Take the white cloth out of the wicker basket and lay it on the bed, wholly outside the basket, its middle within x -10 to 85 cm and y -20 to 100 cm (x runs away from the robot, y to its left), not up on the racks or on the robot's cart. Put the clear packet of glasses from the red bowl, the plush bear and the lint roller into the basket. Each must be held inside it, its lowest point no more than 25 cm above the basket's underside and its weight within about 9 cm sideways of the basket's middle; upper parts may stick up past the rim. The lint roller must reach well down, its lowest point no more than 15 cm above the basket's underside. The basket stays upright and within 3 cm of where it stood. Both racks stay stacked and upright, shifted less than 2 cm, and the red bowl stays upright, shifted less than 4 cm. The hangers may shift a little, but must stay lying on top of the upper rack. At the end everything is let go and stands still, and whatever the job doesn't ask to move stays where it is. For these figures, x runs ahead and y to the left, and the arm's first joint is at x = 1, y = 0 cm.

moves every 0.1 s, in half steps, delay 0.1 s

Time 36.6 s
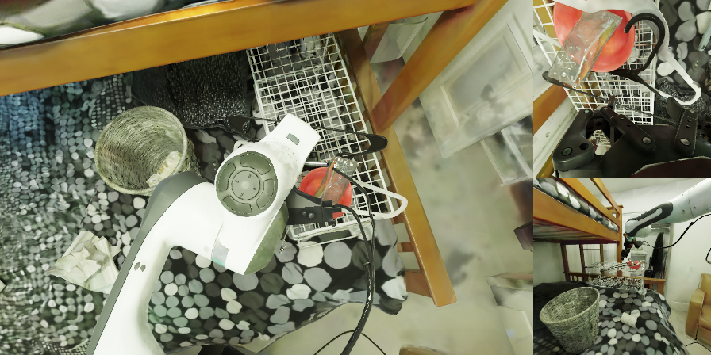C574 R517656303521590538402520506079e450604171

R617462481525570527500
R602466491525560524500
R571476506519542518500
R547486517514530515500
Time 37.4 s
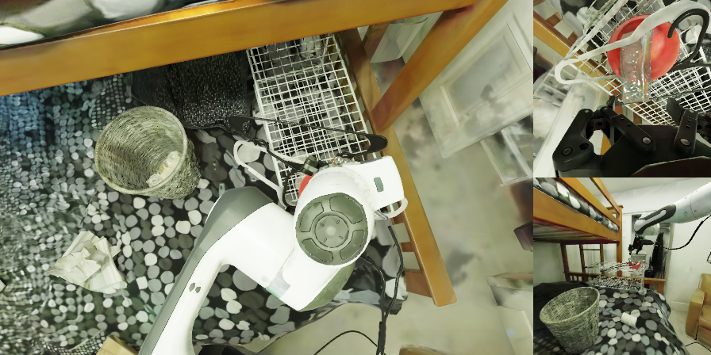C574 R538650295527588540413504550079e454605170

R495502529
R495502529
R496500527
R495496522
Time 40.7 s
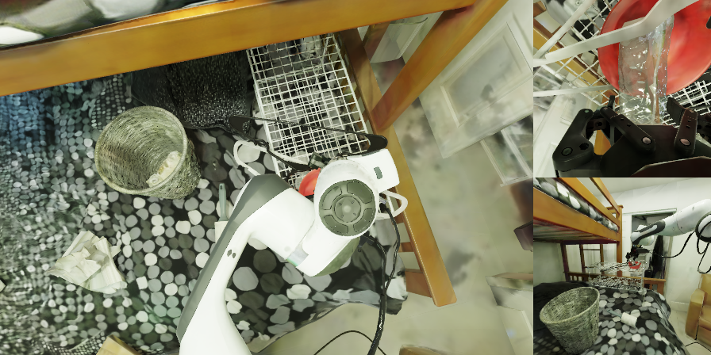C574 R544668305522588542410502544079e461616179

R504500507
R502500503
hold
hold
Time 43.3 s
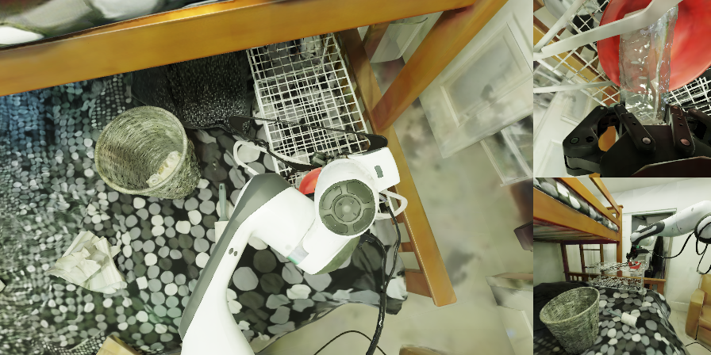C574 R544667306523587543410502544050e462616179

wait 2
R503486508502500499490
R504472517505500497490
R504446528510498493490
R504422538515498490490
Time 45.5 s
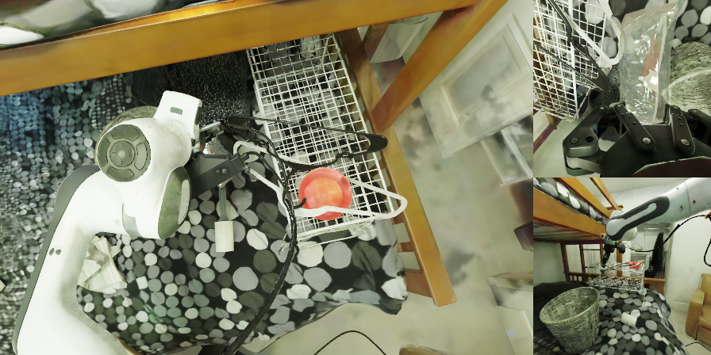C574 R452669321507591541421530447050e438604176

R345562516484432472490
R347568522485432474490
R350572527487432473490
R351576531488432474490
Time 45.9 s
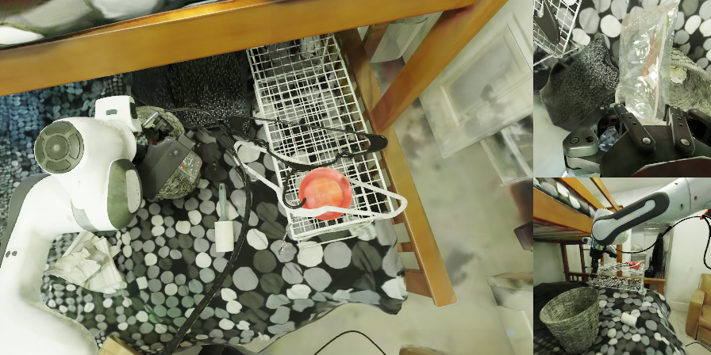C574 R428677321504593537444533424050e433606178

R367590535486436478490
R382600539485440484490
R415618542483450489490
R440632544482458495490
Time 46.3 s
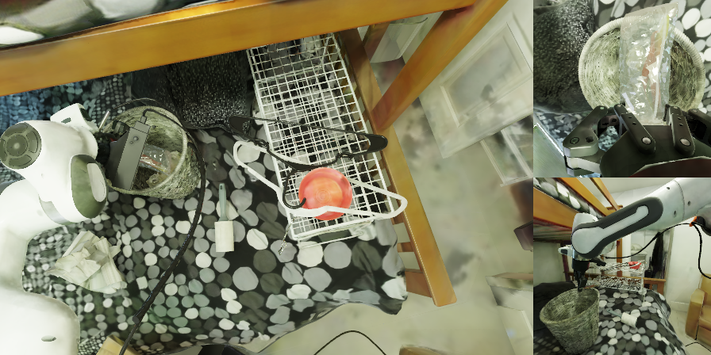C574 R405691321501595531473530408050e429612185

R468640545482466498490
R482644545481472500490
R488644544481474503490
R487644542482476505490
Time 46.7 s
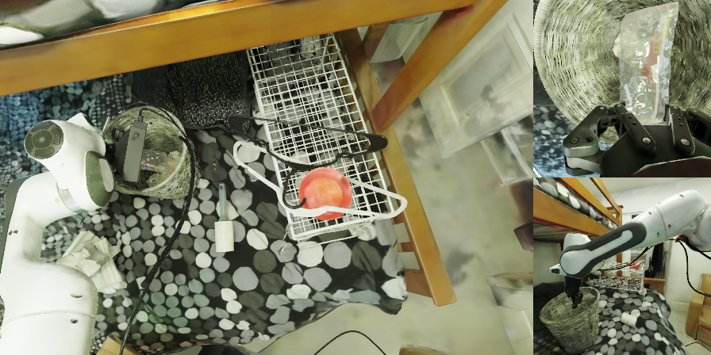C574 R399712322496598520488520403050e428624194

R486640540483478507490
R484640537484480508490
R490626535488484508490
R495612532492488506490
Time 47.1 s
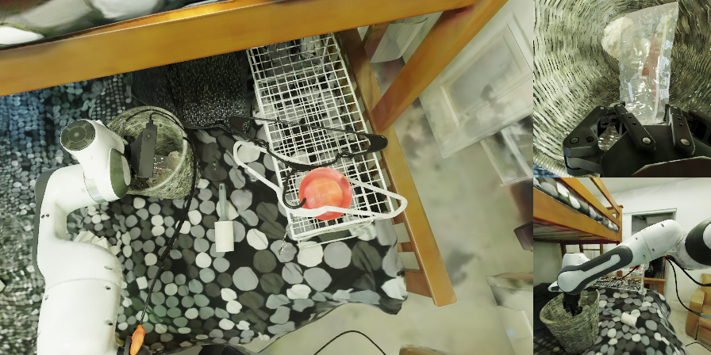C574 R397732324491599511497511401050e427638202

R502592528495492503490
R507576524497496502490
R509560521
R512550518
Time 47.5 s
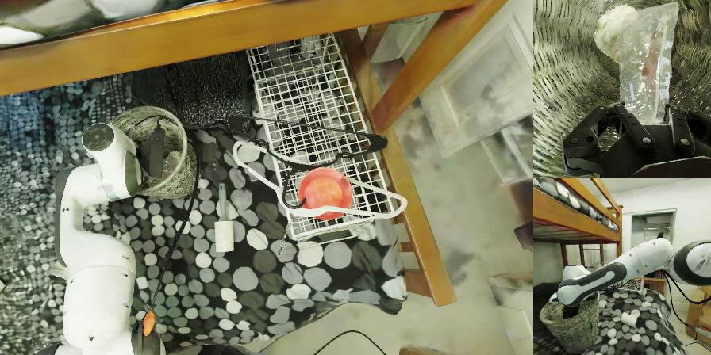C574 R396744325489599508499508400050e426649205

R511534517
R509522518
R508514516502498499516
R507512517502498499516
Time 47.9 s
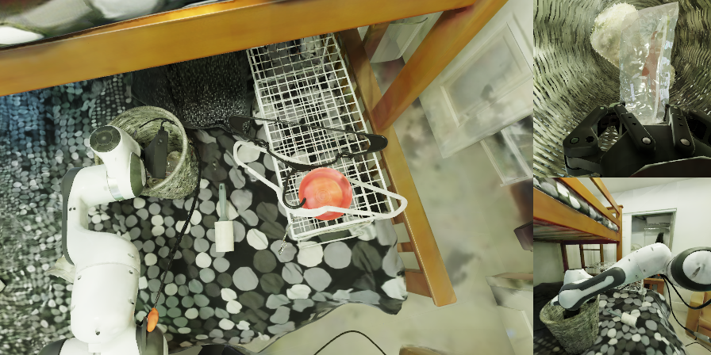C574 R397747325489599508499508400050e426652206

R507512514502498499516
R507512514502498499510
R508510516
R509500518
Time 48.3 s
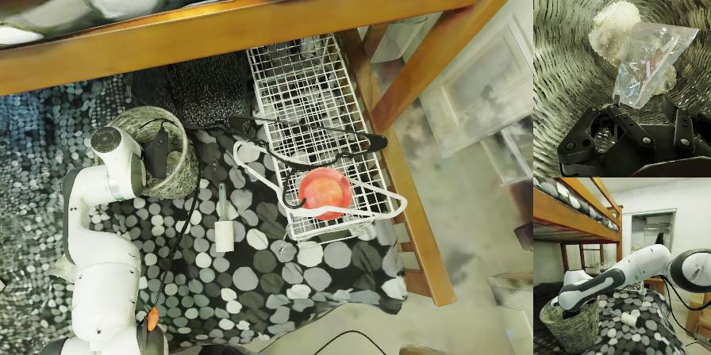C574 R396749325489599507500507400066e426653206

R509490518
R506484513
R506486508
R504492502
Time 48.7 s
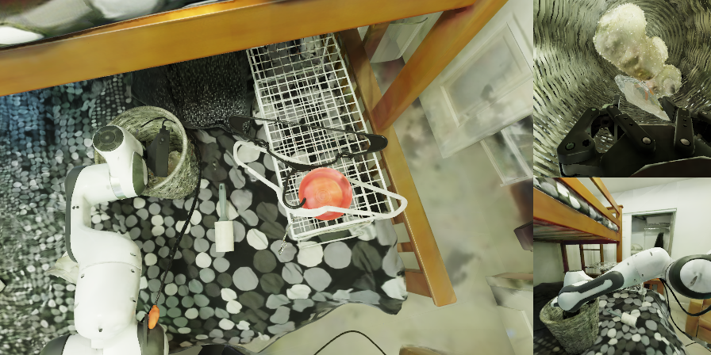C574 R397749327489599509500509400067e425656206

hold
R502502496
R499502496
R499502496
R499502496
R499502496
R499502496
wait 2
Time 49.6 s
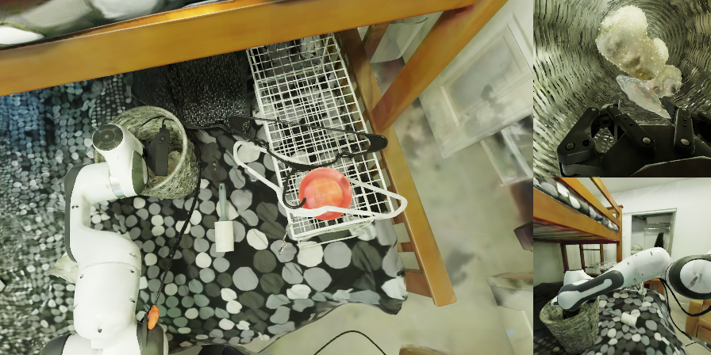C574 R397749327489599509500509400067e425656206

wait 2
R500496500
R501496502
R498476501
R498456501
R494420502
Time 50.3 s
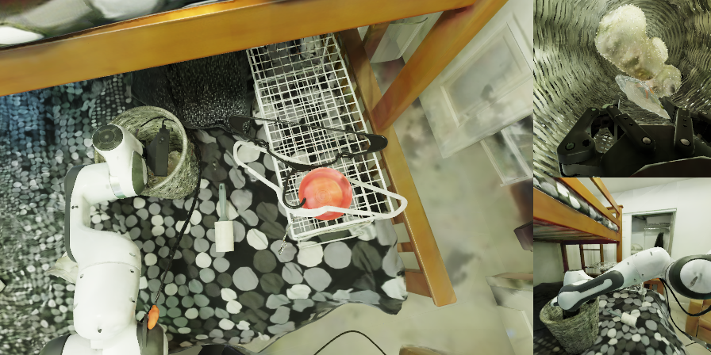C574 R397746328489599509500509400067e425654206

R491390497
R497362495503502501500
R504346495506506501500
R531336499516512502500
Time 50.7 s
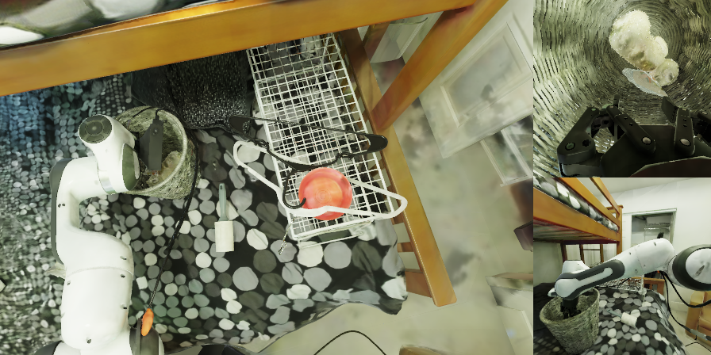C574 R397730330489598513500513401067e426646204

R555330500524518503500
R573328502533522507500
R580328498536524507500
R582334487537530512500
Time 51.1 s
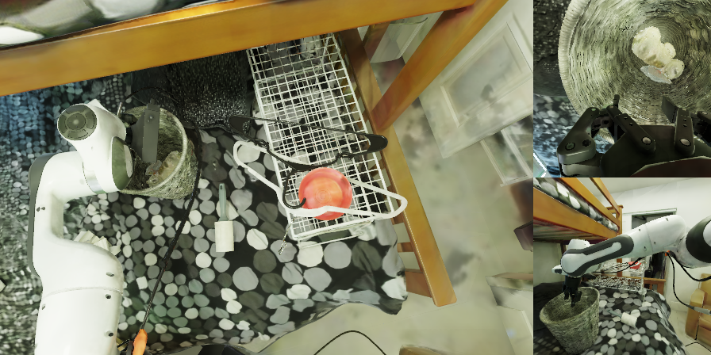C574 R406703335489594531491530405067e431629197

R582338479536532515500
R591392435526548521500
R602442392517564529500
R601506355506574534500
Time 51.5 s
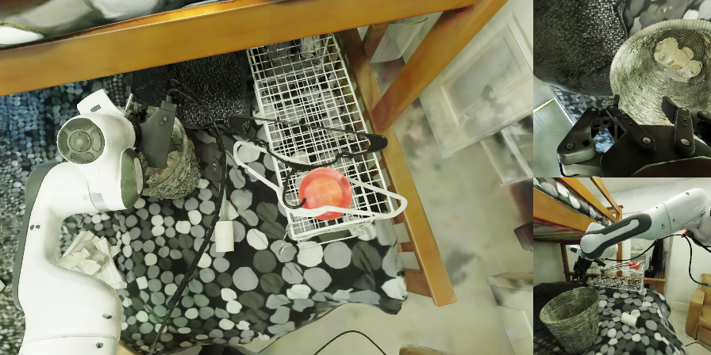C574 R422682334488586549467543416067e437613184

R596548329497576535500
R589570319493576536500
R584574318491576534500
R579578328494570530500
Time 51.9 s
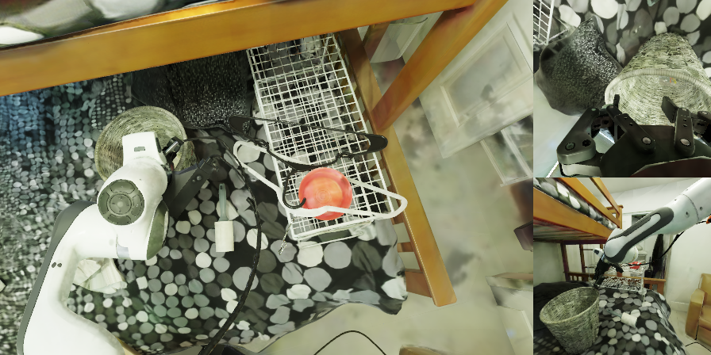C574 R438692312491585551430531436067e439600170

R572582340495566525500
R560590355496558519500
R553598369498552516500
R542604386499544510522
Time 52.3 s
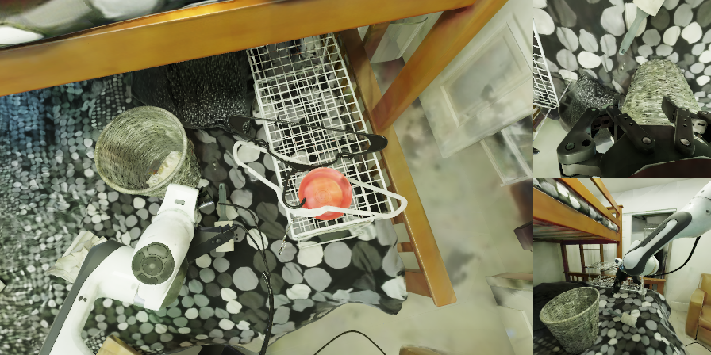C574 R451707289497586550410520461067e438595161

R537610399501538504522
R532614410501534502519
R528618422503530501509
R519616437504526499500
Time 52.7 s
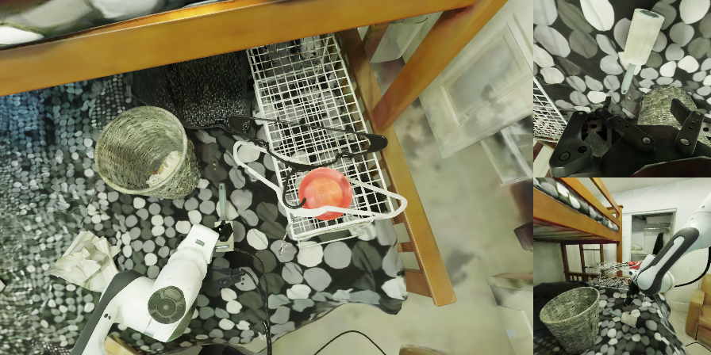C574 R461725271507587549404519480088e439596162

R515612450504524499500
R504586473503518501500
R496564491504512502500
R487534513504504502500
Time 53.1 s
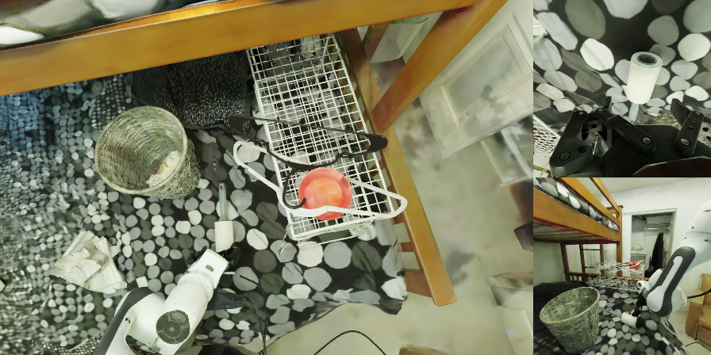C574 R466740260514587548402520492088e443600168

R482514524
R483504528
R481500529
R481500529
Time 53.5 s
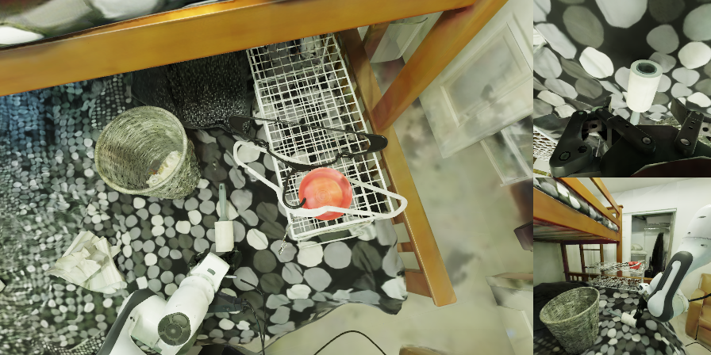C574 R466741259514587548402520493088e443601170

R481500529
R481502529
R483502525
R489504519
R495504511
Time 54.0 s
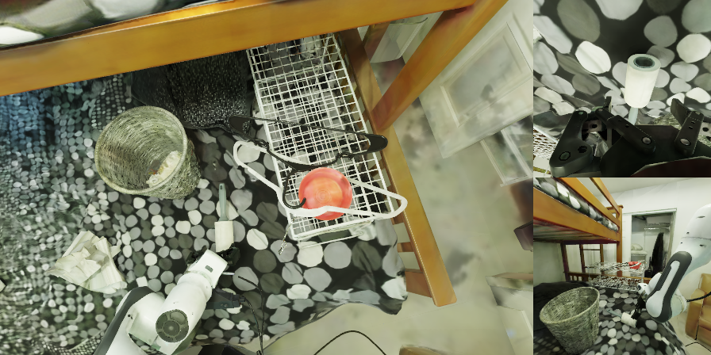C574 R463741263513586549402519492088e443602171

R501504504
hold
hold
R502498496
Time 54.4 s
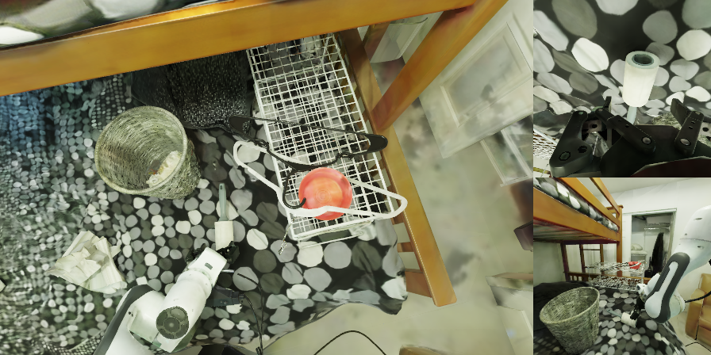C574 R463741263513586549402519492088e444602172

R502496496
R502498496
R502498496
R502498496
R502498496
R502498496
R501498497
R498498497
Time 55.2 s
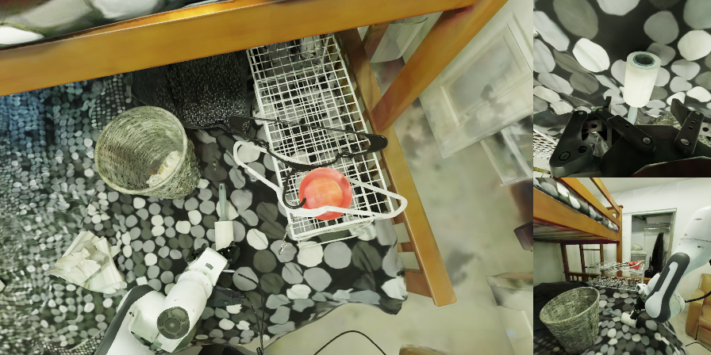C574 R464741263513586549402519492088e444603172

R498498497
R498498497
R498514501
R502532506
R506564513
R509592521
R512602526
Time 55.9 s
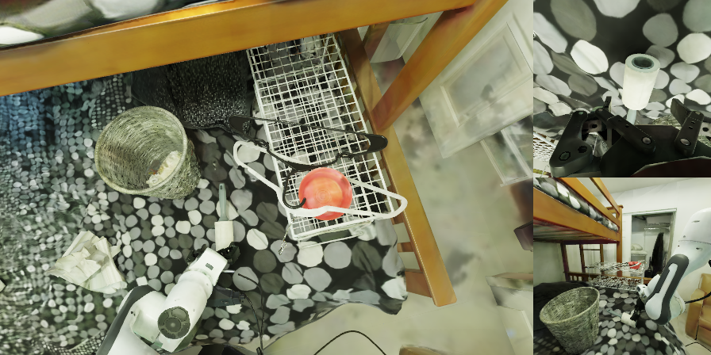C574 R463746263513586549402519492088e446606175

R516604528
R517586525
R514568522
R514544517
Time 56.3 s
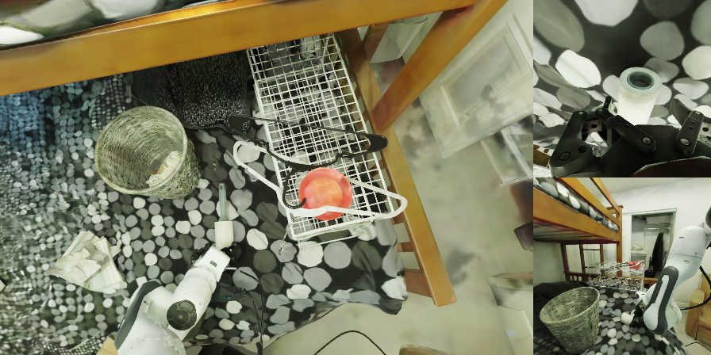C574 R463758264512587549402518492088e450614183

R513526516
R512516514
R512510511
R511510509
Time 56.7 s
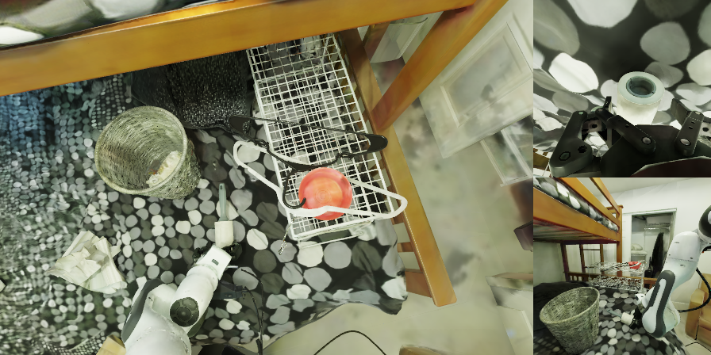C574 R464759265512586549402518492088e451616185

R510512508
R509512506
R505510504
R502506503
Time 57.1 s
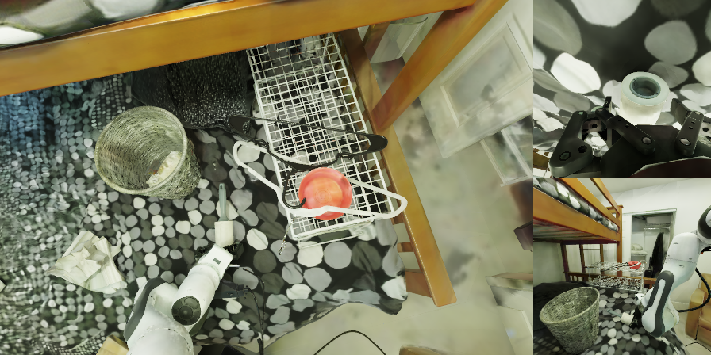C574 R465761266513586549402518493088e451617185

hold
hold
R496496501
R497496499
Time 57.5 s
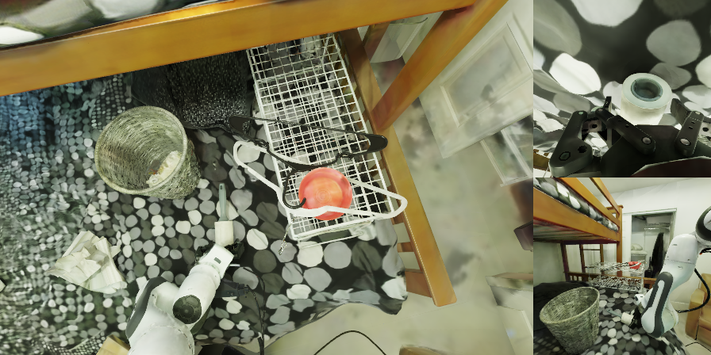C574 R465761266513586549402519492088e451618186

hold
R502498496
R503498498
R502498496
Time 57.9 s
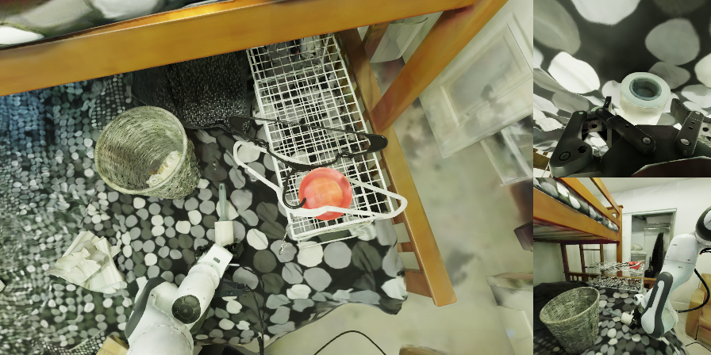C574 R465761267513586549402519492088e451618186

R501496497
hold
hold
R499496498500502500460
R499496498500502500460
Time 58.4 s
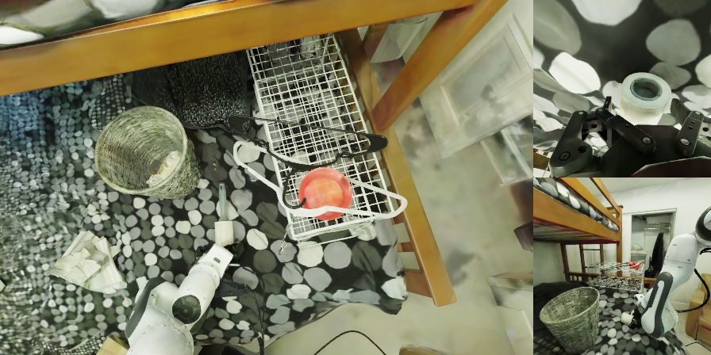C574 R465761267513586549402519492080e451618186

R499498498500502500460
R499498498500502500460
R499498498500502500460
R499498498500500500460
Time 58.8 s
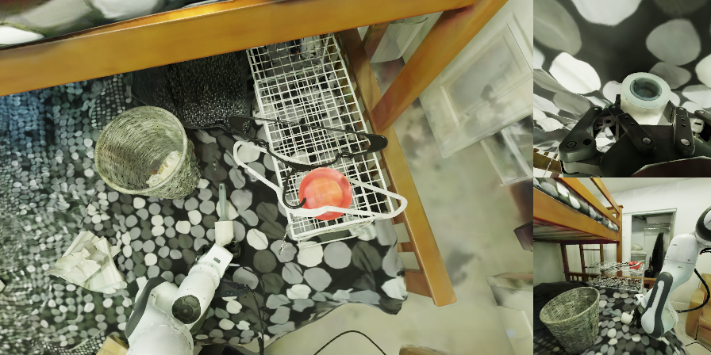C574 R465761266513586549402519493062e451618186

R499498498500500500460
R499498498500500500460
hold
hold
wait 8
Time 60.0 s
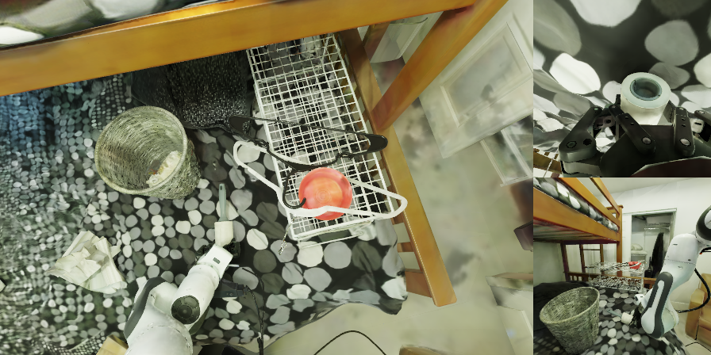C574 R465761266513586549402519493062e450617185

R496480498
R489460495
R483416497498498501490
R478378500496496501490
R484344515491492501490
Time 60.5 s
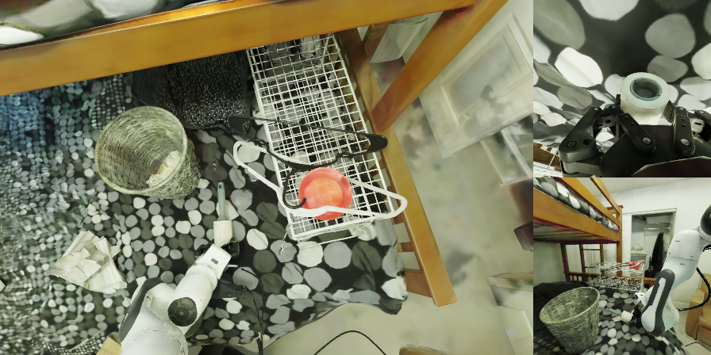C574 R464753267514586550402520493062e446611181

R495320529486488500490
R506308542484484501490
R511304553484482501490
R515308562484482501490
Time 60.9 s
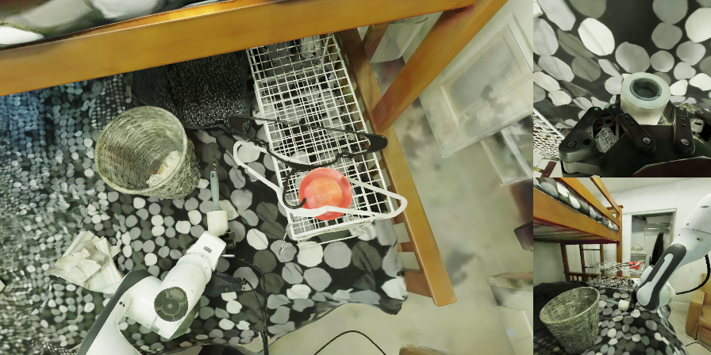C574 R463726273511588545403519485062e436598166

R522318567483482499490
R531326568481484500490
R534330573482484498490
R527334581481484493490
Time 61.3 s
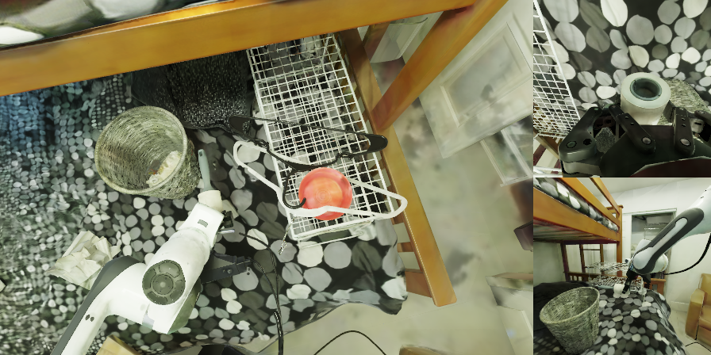C574 R464697282504591540405516474062e432591155

R521336587481480489490
R493350598481476479490
R467366610484474468490
R421420617485472452490
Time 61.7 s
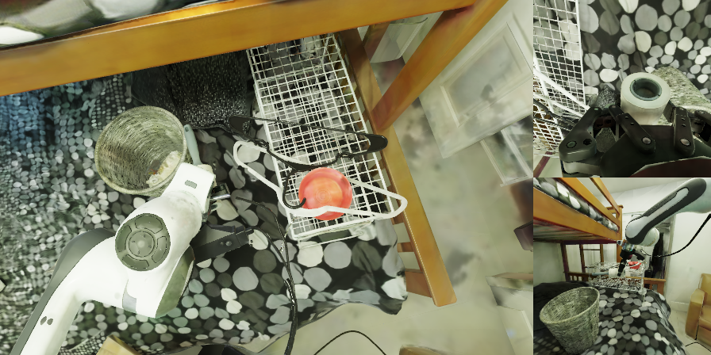C574 R462670292505593535410520461062e431592155

R386470621488474441490
R364522614490478434490
R357552606491480432490
R380582594488484438490
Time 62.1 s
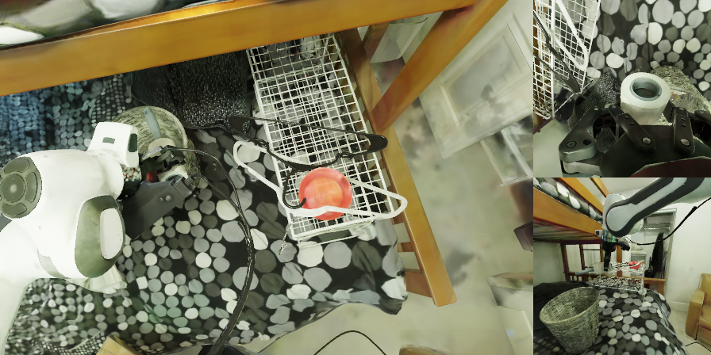C574 R438667304526590534427542445062e425596163

R404600587484488443490
R448618577479494457490
R481628570476500468490
R512634562474504479490
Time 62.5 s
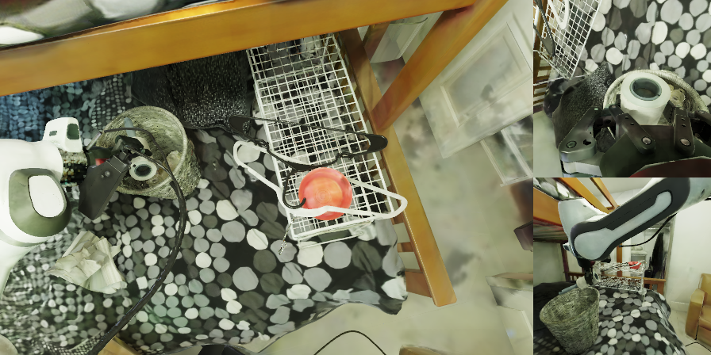C574 R421683311542587527442549435062e416605176

R529632555473506484490
R535632549471504488490
R534634545470504494490
R529630541472504497490
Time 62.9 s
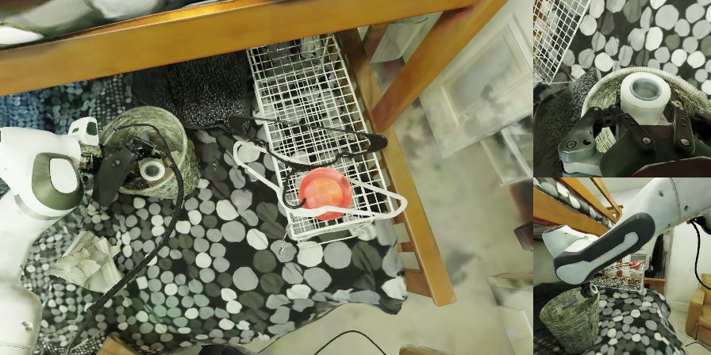C574 R423701314547587514444542429062e413618188

R527628537473502499490
R525616531477500498490
R523602528481500500490
R523586523486500500490
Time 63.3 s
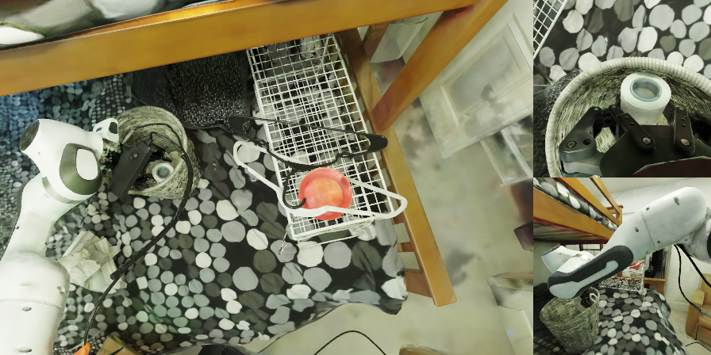C574 R424719316547588504444533424062e412633198

R520574520486500500490
R520562516488500500490
R520556513490500499490e511574528
R519544511493500500490
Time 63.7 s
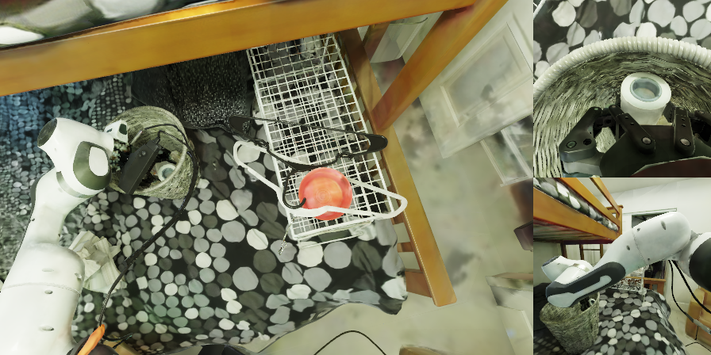C574 R424726317547589500445529421062e412640201

R521532510
R523522509497502499517
R524516508497504499517
R525514505497504499517
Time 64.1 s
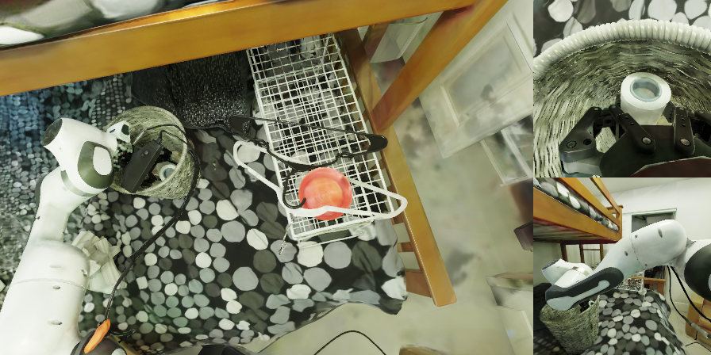C574 R424728318546589500446528421069e413643202

R524516503496504498510
R520518506
R513512508
R506504508
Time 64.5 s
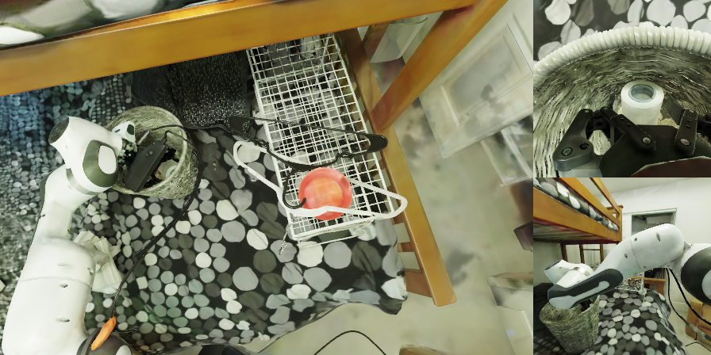C574 R427730318546589497444526421079e414646203

R500496507
R498492504
R498492501
R501494497
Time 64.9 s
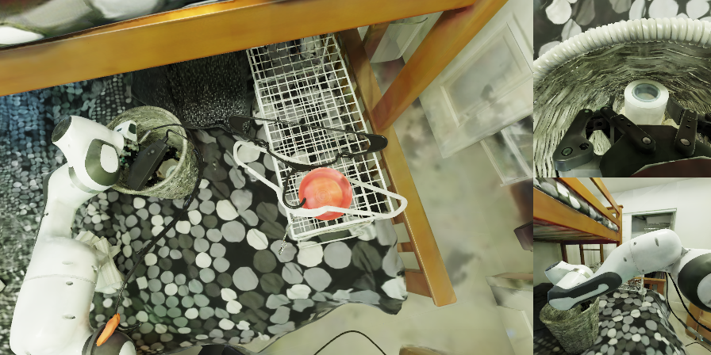C574 R427730319546589498444527421079e414648204

R501498497
R501500497
R499500496
R499500496e499486496
hold
R499500496
R499500496
R499500496
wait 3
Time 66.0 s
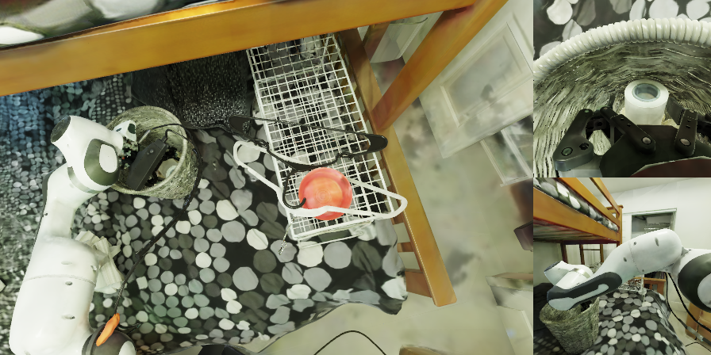C574 R427730318547588498445527421079e414648204

R502496499
R502496499
R502496499
hold
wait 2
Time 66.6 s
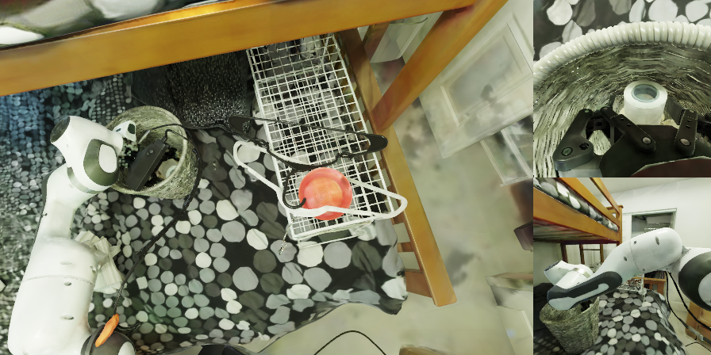C574 R427729318547588497445527421079e414647203

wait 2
R501502504
R496484505
R492466506
R479426504507498503500
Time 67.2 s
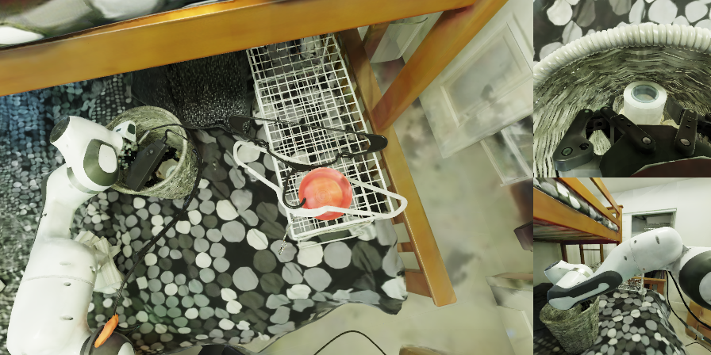C574 R427729318547588498445527421079e414645203

R468394502508498504500
R447372492517496511510
R429366482525494517510
R414370471534492523507
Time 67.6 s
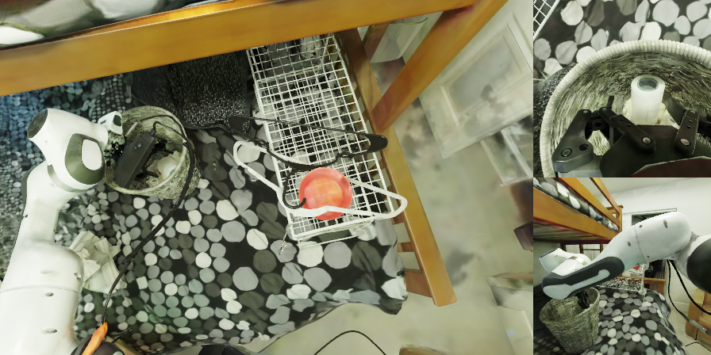C574 R421712321544590507446533423088e413635198

R406376456538490528500
R415394448538490528500
R425408444534492526500
R447438449525494520500
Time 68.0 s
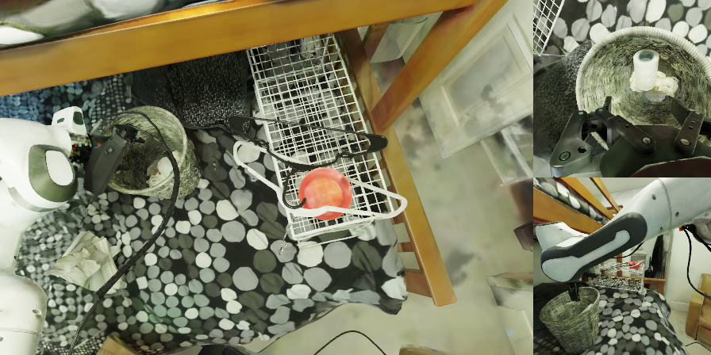C574 R407693320531591529445542428088e414616187

R463458458516496513500
R480480473510498508500
R488494486505500504500
R495500496
